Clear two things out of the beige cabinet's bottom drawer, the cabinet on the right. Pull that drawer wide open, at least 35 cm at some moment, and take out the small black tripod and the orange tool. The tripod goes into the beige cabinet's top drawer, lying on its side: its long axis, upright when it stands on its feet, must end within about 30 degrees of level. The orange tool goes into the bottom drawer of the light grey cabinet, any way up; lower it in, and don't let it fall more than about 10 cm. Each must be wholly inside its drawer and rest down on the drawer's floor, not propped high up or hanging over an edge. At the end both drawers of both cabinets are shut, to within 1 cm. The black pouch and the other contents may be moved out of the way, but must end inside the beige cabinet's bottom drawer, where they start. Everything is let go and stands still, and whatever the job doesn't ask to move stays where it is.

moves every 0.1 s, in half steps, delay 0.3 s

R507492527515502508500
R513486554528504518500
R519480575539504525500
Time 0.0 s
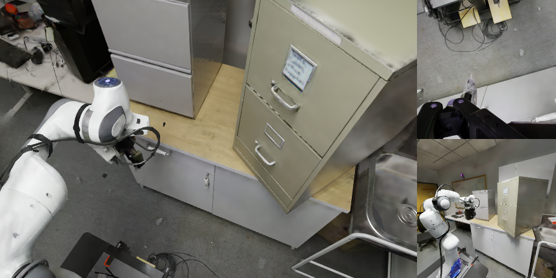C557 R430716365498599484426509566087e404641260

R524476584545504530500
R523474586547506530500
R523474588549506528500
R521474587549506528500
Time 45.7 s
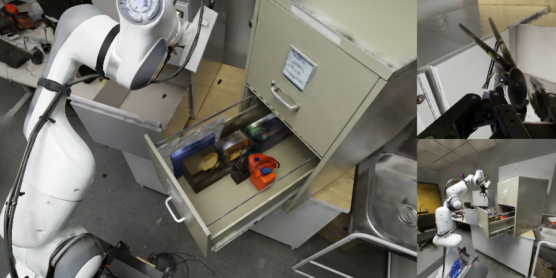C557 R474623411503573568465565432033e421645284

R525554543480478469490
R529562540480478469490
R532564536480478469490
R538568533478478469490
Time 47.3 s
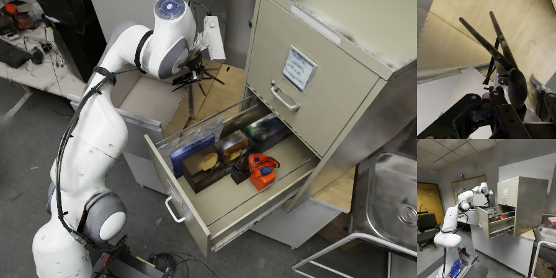C557 R490667428515591540519537409033e426659308

R528566520487484478490
R528574518485482478490
R520560515486484482490
R511564509486484484490
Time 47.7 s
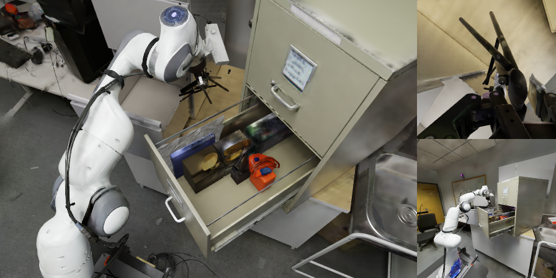C557 R494677430519592535527529408033e427661311

R503568506484486486490
R500578502482486486490
R498562502485488488490
R493564495485488490490
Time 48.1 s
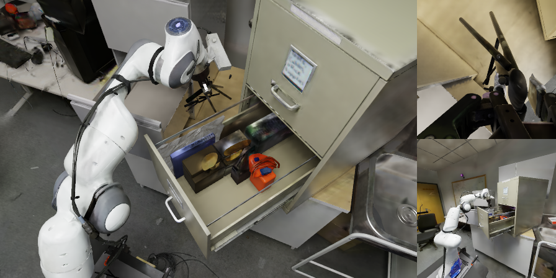C557 R498690431521594528534520408033e426662313

R488564484485490494490
R485568478482492496490
R485556478484492496490
R483546476486492496490
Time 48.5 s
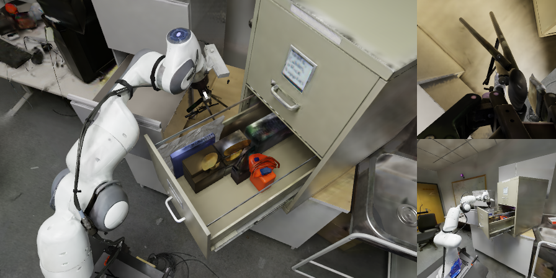C557 R497703430521595521537512408033e425663313

R483534476490494499490
R483526476490494499490
R483518476492494499490
R485510478494494497490
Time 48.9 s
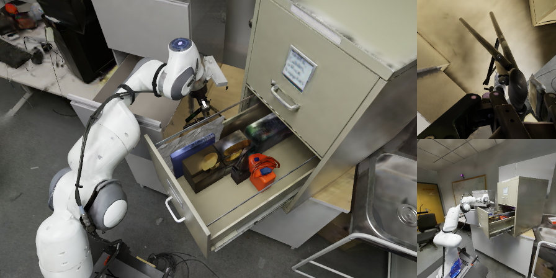C557 R495712427519597514538506408033e424662313

R484504480494494497490
R486500482495494495490
R488498484497494496490
R488498486497494496490
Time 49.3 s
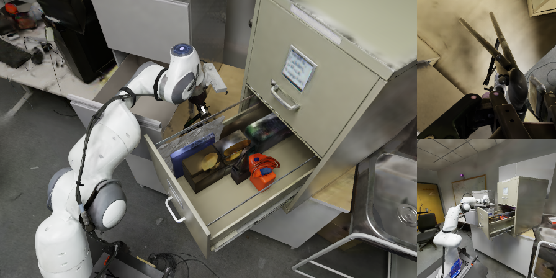C557 R494718424517598510538503407033e423662313

R490498487497494496490
R491496489497494496490
R493490493499494496490
R495486495499494494490
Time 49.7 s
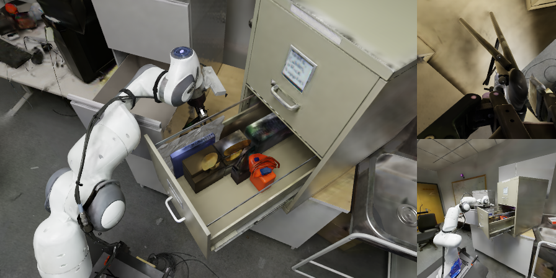C557 R493721422516598508538502407033e423661312

R494482497499494494490
R494482497499494494490
R496482498499494494490
R496484498501496494490
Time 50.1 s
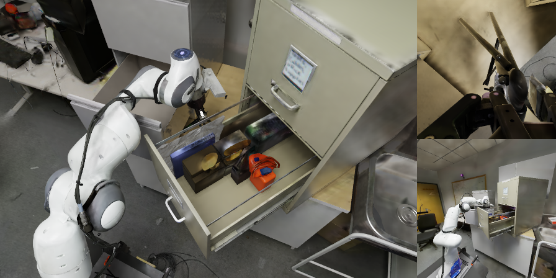C557 R492722421515599507538501407033e423661312

R496490498
R498496498
hold
hold
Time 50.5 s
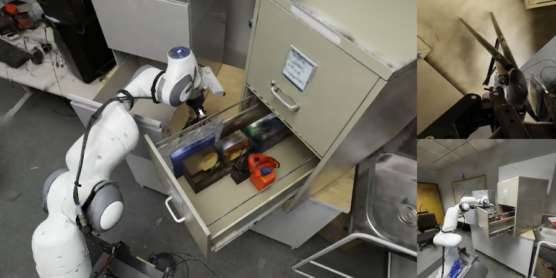C557 R492720421518598507540500408033e422660311

R504504502
R504502502
hold
hold
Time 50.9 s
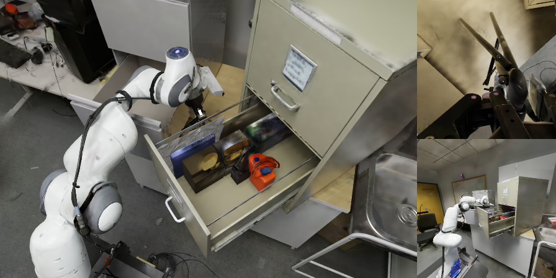C557 R491720421518598508540500408033e422659310

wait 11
R502504498498500504490
R501508494497500508490
R499512492495500509490
R495516489495500511490
R491518491494498515490
R489516495496498516490
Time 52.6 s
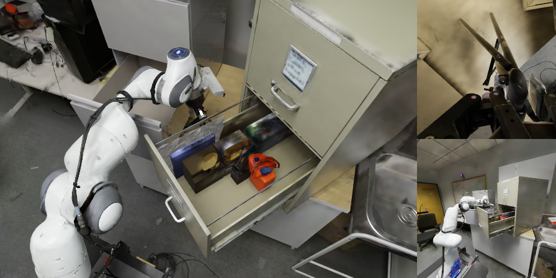C557 R493720420518598507539500408033e422659310

R486518496496496514490
R488518497496496514490
R486516498497496512490
R486518498497496512490
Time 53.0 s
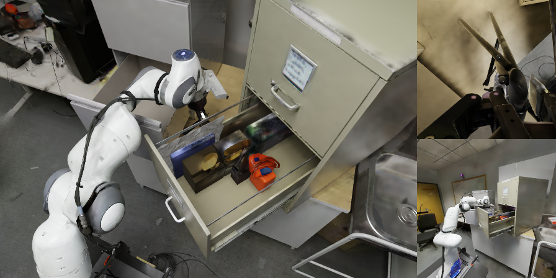C557 R493722418515599505538499408033e423660311

R486518500497496510490
R486520502499496510490
R486522502499496508490
R486522502499496508490
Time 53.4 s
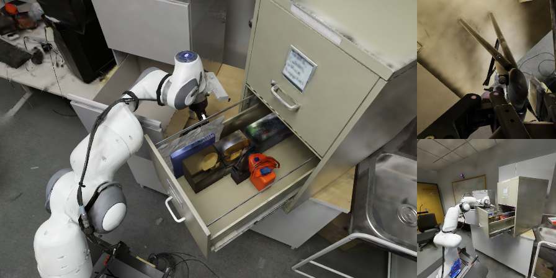C557 R494724418513599504538499408033e424661311

R486526502499496508490
R486528502499496508490
R486528502499496508490
R486528502499496508490
R486528502499496508490
R486528502499496508490
R486528500499498508490
R500500500500500500490
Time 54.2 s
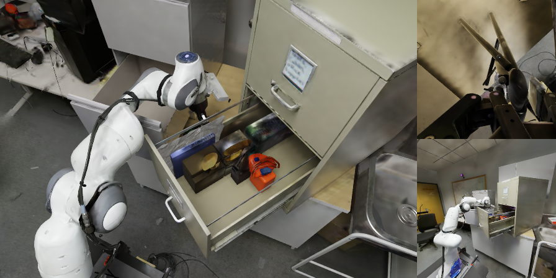C557 R493725418512599504539499408033e424661311

hold
hold
hold
R500500500500500500537
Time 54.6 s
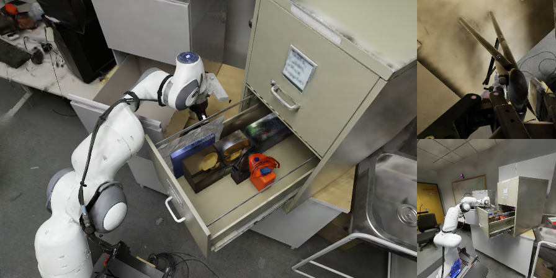C557 R493725418512599504539499408033e424661312

R500500500500500500537
R500500500500500500537
R500500500500500500530
R500498500500500500521
R500498500500500500512
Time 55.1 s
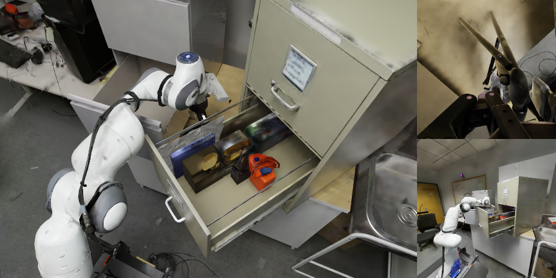C557 R493725418512599504539499408048e424661312

hold
hold
hold
hold
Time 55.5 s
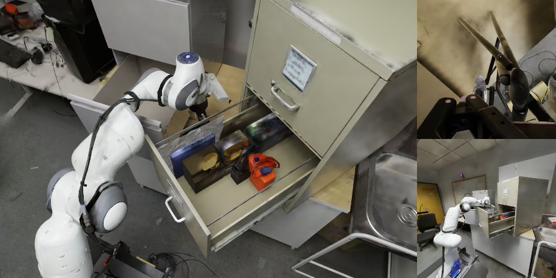C557 R493725418512599504539499408069e424661312

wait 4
R495476495
R489452493500502500500
R477432489502510502500
R468420484501518504500
R456416478503532508505
R446416479505542511505
